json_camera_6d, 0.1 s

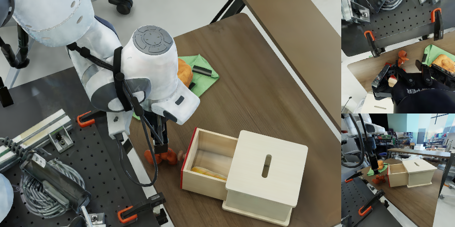R -29 52 1351, 0 53 85, -16 -84 52, 64. Camera 1265, 1 -53 -85
{"arm": {"position": [-0.029, 0.052, 1.351], "rotation": [-0.988, 0.133, -0.080, -0.155, -0.840, 0.520], "gripper": 0.064}}

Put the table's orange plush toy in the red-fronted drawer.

{"arm": {"position": [-0.026, 0.052, 1.356], "rotation": [-0.988, 0.132, -0.083, -0.156, -0.840, 0.520], "gripper": 0.064}}
